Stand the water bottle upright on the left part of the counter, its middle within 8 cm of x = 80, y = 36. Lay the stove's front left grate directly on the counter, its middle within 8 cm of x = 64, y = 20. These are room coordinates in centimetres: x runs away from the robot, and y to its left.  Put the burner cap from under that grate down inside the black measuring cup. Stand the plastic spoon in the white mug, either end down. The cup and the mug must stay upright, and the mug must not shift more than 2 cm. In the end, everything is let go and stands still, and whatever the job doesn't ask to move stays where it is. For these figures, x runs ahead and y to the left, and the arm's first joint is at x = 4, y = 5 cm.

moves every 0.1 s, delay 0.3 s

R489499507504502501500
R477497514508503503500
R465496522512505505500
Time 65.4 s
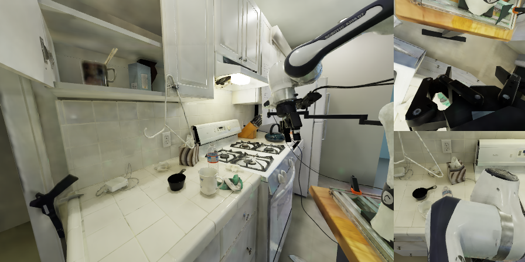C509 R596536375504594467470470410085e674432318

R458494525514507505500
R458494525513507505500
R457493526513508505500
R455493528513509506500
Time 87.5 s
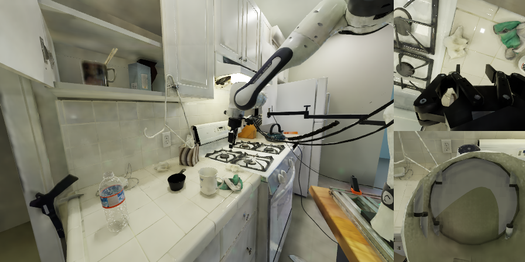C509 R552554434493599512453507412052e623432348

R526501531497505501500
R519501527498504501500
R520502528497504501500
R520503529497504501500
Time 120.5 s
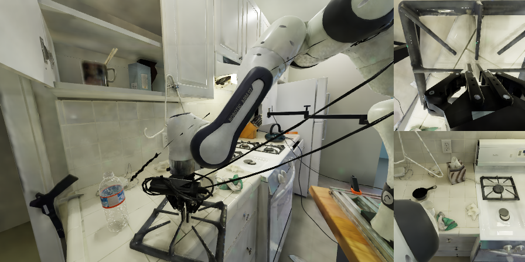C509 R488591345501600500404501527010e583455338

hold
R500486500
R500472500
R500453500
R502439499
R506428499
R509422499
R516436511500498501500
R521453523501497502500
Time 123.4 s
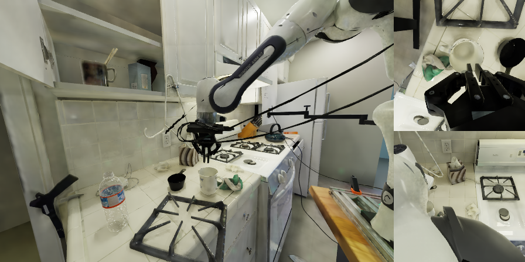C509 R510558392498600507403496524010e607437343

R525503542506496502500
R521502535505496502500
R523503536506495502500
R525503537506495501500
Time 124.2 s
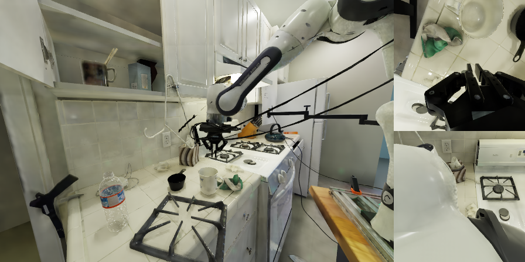C509 R522559412497599511403495522010e610437347

R530505540506494500500
R525505534506495500500
R526505534506495500500
R527507535506494500500
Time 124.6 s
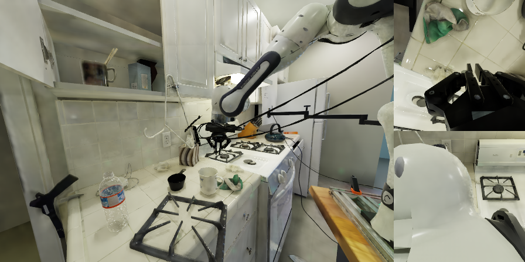C509 R529560422497599513402494520010e611437349

R530508539506494499500
R525508533506495499500
R527509535506495499500
R527510536506494499500
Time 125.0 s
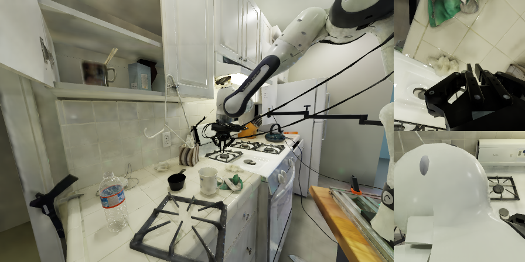C509 R536560431497599516402495518010e612437351

R531511539507494499500
R526511534506494499500
R528511534506494498500
R529511534506494498500
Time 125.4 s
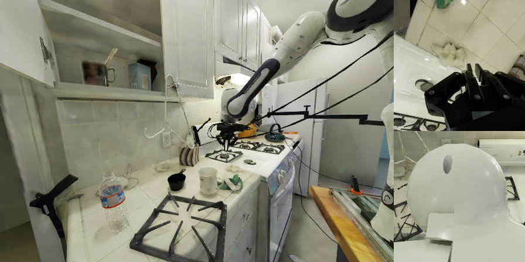C509 R544561440498598518402495517010e613437353

R532511538506494497500
R527511532506495498500
R528511534506494498500
R528511535506494497500
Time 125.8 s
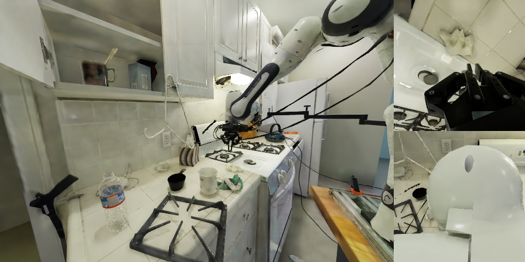C509 R552562449500598521401496515010e614438356

R532512539506493497500
R526510534506494497500
R527511535506493496500
R528512537506492496500
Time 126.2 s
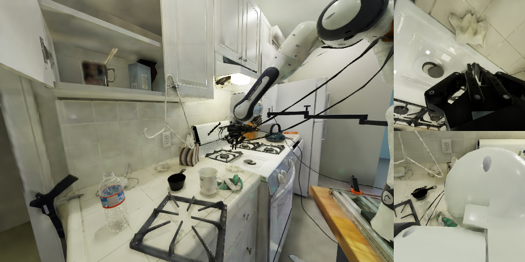C509 R561564456501597523401498513010e615439358

R532514540506491495500
R525513534506493496500
R527516534506491495500
R528518533506489494500
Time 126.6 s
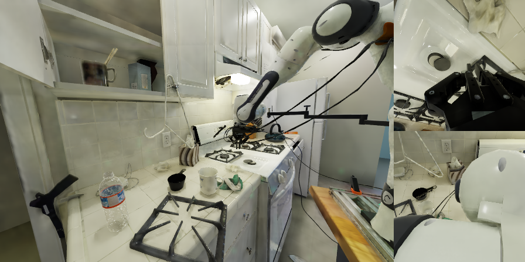C509 R570565464503597526400501509010e615440361

R532521534507487493500
R525517529506489495500
R523519524506488494500
R519520520505487494500
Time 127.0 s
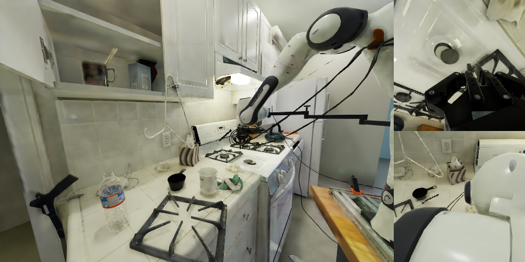C509 R578569471506596529400505503010e615442365

R518520518505487494500
R517520516505488494500
R515517515505489495500
R512515512504489496500
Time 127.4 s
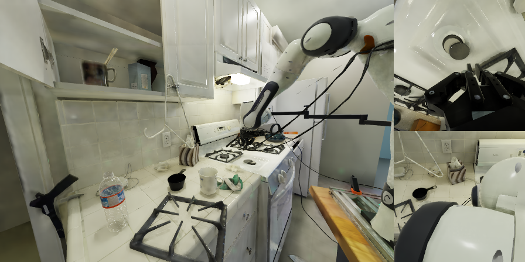C509 R585573475508595532401510496010e615444368

R509514509504490497500
R509513507504490497500
R509513506504491497500
R509513505503491497500
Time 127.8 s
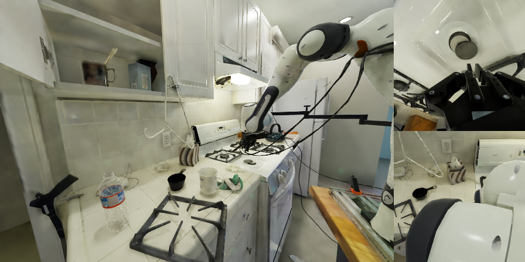C509 R589576478510594534402514490010e614446370

R508513503503491497500
R505511503503492498500
R504509502503493499500
R502507502503494499500
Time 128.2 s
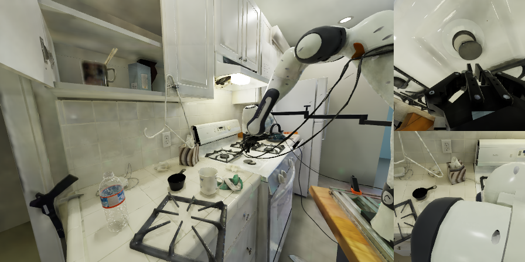C509 R591578478511593535403517485010e613447371

R502506502502494499500
R501505502502495500500
R501505502502495500500
R502505501502496500500
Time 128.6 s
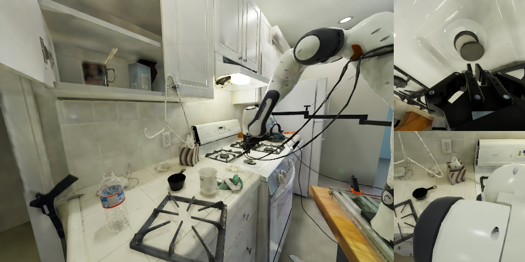C509 R591579479511593536403518484010e613448372

R502504501501497500500
R502502501
hold
hold
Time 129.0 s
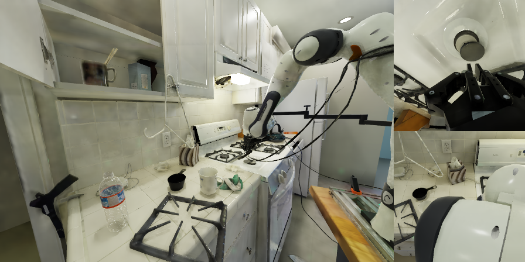C509 R591581479510592538404518480010e613448372

R498499500
R497499499
R497499499
R498499499
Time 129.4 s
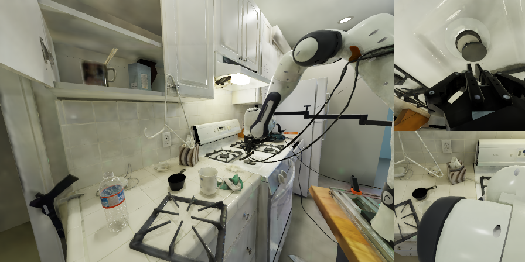C509 R592581479510592538404519480010e613448373

hold
hold
hold
hold
hold
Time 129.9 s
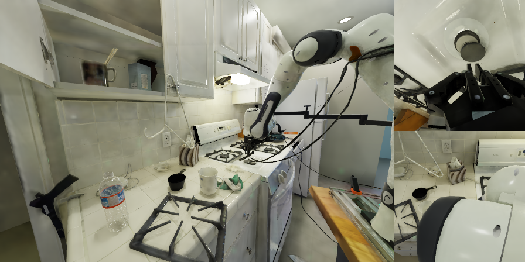C509 R592581479509592538404518479010e613448373

R499498500
R499498500
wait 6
R501503500498497500540
R501505500496492500540
R501508501494487500540
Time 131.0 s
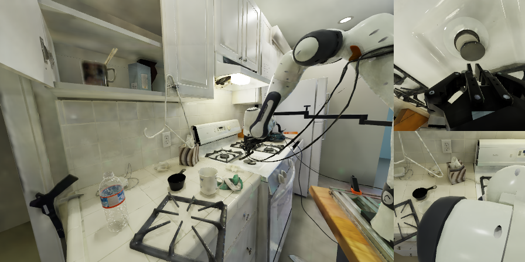C509 R591581479509592538404518479010e614448373

R502510502492483500540
R502511502491481501540
R501512502491480502538
R500513502492480502529
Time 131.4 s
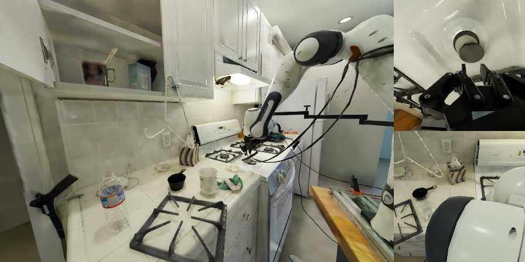C509 R591583479505594535406517469040e617449375

R499515502492479502520
R498518502492479503511
R497520503492479504500
R496523504493480504500
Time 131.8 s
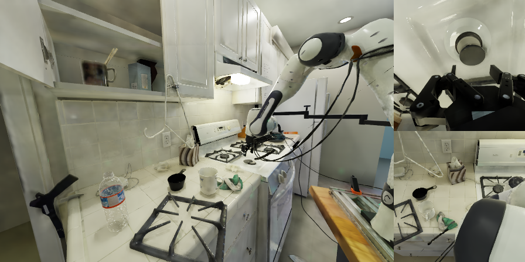C509 R592584479497596528415512450076e626449380

R496525505494482504500
R495527505495486504500
R494528504496490503500
R494525503496494502500
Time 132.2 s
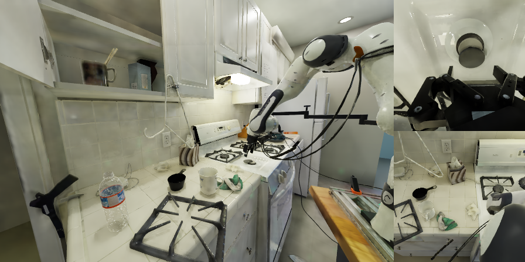C509 R592586479490597521426507433079e632451383

R494524502497497502500
R494522502498498502500
R495521501
R496521502
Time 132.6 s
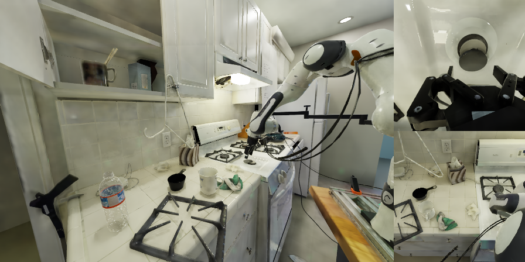C509 R592590480487597518432504427079e635454387

R497521503
R497520503
R497518503
R497516504
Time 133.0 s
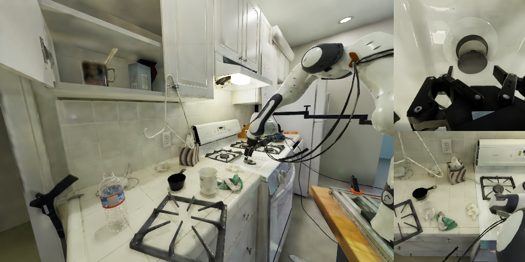C509 R592593480487598517433504426079e635456388

R497514504
R497513504
R497513503
R497513503
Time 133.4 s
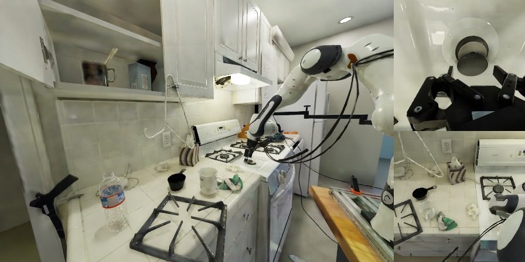C509 R591594480486598516433503426079e635457389

R497512503
R498509503
R499505502
R499501502
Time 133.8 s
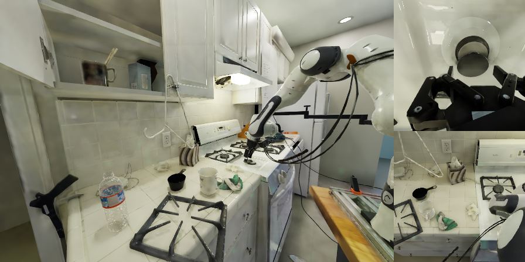C509 R591596480485598516433502426079e635458390

R500498501
R501497500
R501497499
R502498498
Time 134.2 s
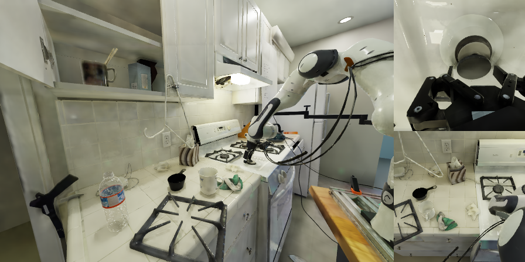C509 R590598481484597516433502426079e635460391

R502498498
R502497498
R501497498
R501497498
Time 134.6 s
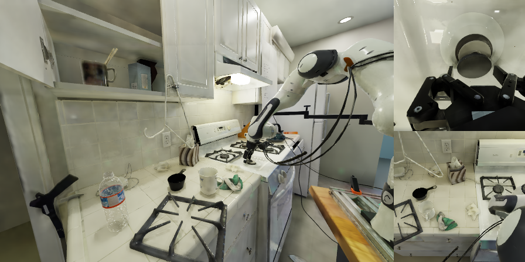C509 R590598481485597517433502426079e634460391

R501497498
R501498498
R501498497
R501499497
R501500497
R501500496
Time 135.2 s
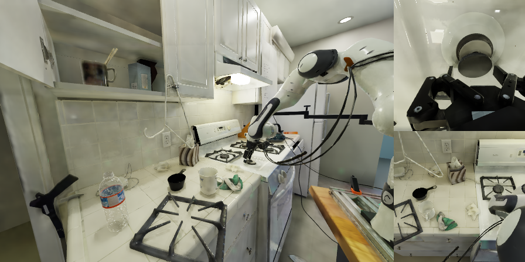C509 R590598481485597517433503426079e634459391

R501500497
R501500498
hold
hold
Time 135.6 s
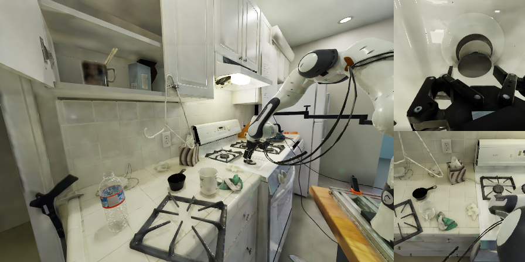C509 R591598481485597517433502426079e634459391

hold
R500500500499501500460
R500500500499500500460
R500500500499500499460
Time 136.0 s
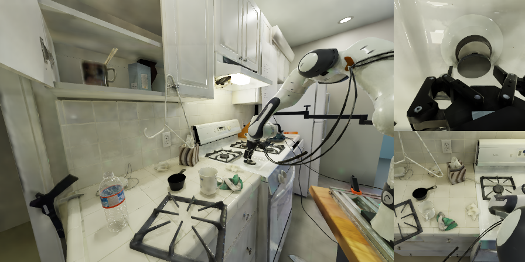C509 R591597481485597517433502426079e634459391

R500500500499500499460
R500500500499500499460
R500500500500500500460
R500501501500500500460
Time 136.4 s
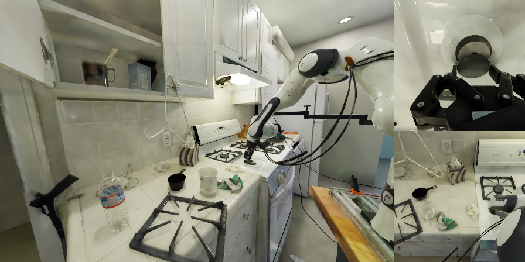C509 R591597480485598516433502426065e634459391

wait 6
R499487502
R499474502
R498453505
R497435507
R486426500500499501490
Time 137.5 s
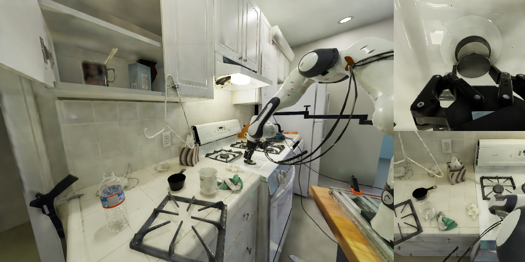C509 R591596481486598516433502426065e634457389

R475424492501497502490
R466443481501495503490
R463462472501494503490
R462479465501494502490
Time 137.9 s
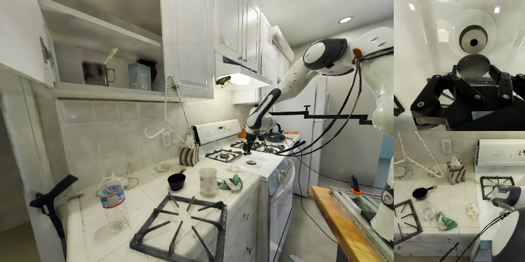C509 R588578483486598517433503426065e634451383

R473491470501495502490
R473494470502496502490
R471494471503496503490
R466493470503495504490
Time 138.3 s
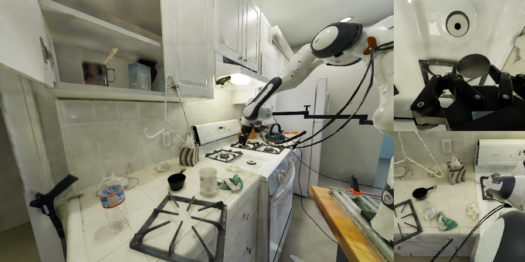C509 R577568476484597516437503422065e632445377

R471493475503496504490
R470492474504496504490
R469492474504496504490
R465492471504496504490
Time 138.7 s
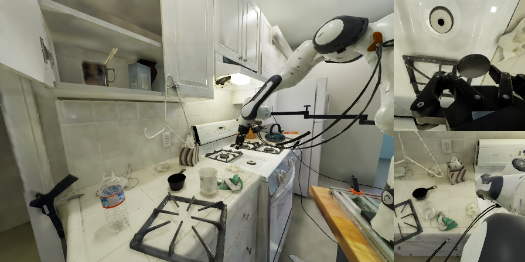C509 R568568468481597515441502419065e630443374

R471492476504497503490
R470492475504496504490
R469492474504496504490
R465492471504495504490
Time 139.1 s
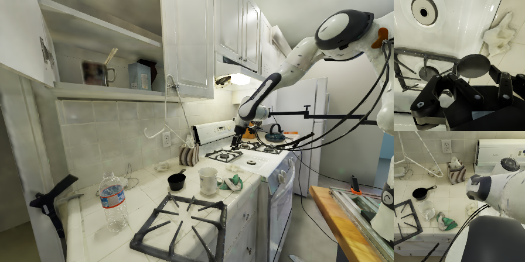C509 R559567461479596516445502416065e628441371

R472492476503496504490
R470492475503496504490
R469491474504496505490
R465491471504495505490
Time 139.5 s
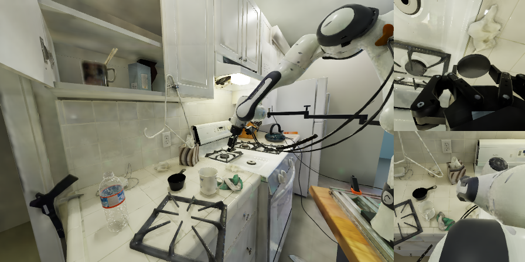C509 R550566454476596516450502414065e626440369

R472492476503496504490
R470492475503496504490
R469492475503496505490
R464491472503495505490
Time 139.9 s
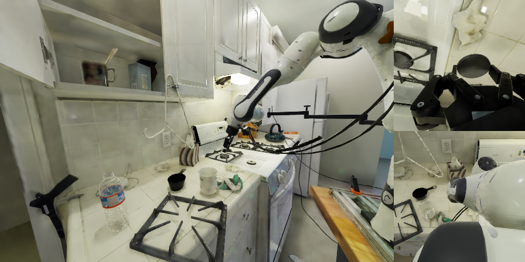C509 R540565446474595516455502411065e624440367

R471492477503497505490
R470492476503496505490
R469492475503496505490
R464492472503495505490
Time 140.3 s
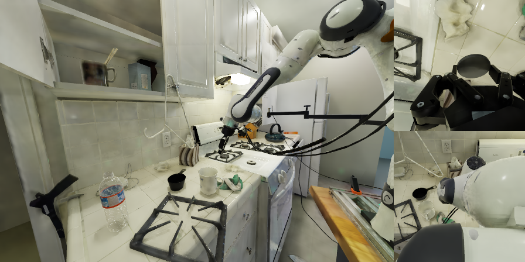C509 R531564439471594515459502409065e621440365

R471493477503497505490
R469493476502496505490
R467493476502496505490
R463493474502495505490
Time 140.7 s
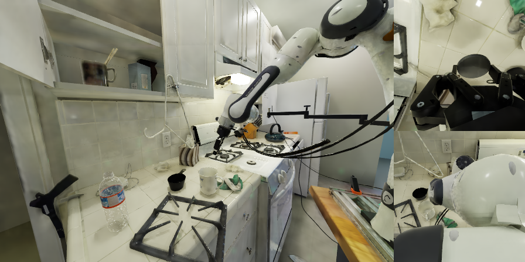C509 R522563432468594514463501407065e619440364

R468494480502496505490
R465494479502496505490
R462494480502496506490
R457494477502495506490
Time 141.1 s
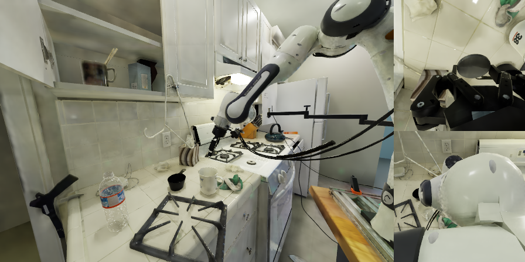C509 R514562424465593513468501405065e616440362

R463496483502496506490
R460498482502496506490
R458499482502496506490
R453499479502495506490
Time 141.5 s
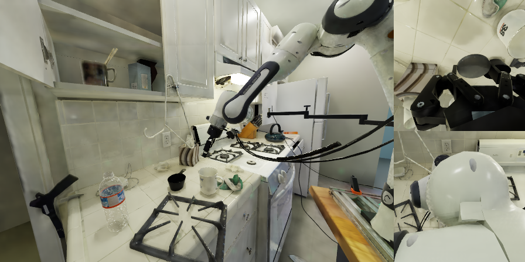C509 R506560416462592511472500404065e614440360

R461500485502496505490
R460504487502496505490
R458508488502497505490
R456511487502497505490
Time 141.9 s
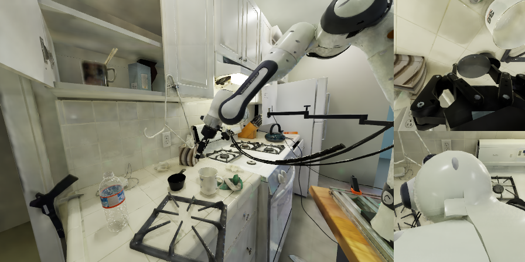C509 R496559408460591510476500403065e610441360

R454516487501497505490
R457519490501498505490
R461520494501498505490
R465518498502499504490
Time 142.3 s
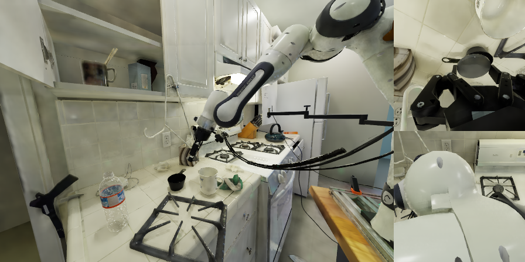C509 R488561402458590509479499402065e605444360

R473513502502499504490
R476511503502500504490
R479509503502500504490
R481509503502500504490
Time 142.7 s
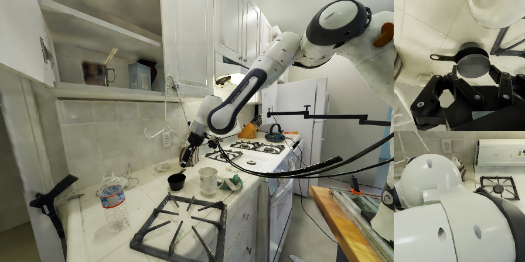C509 R480566399457590508480499402065e600449361

R481509502502500504490
R482509502502500504490
R482509502502500504490
R482509502502499503490
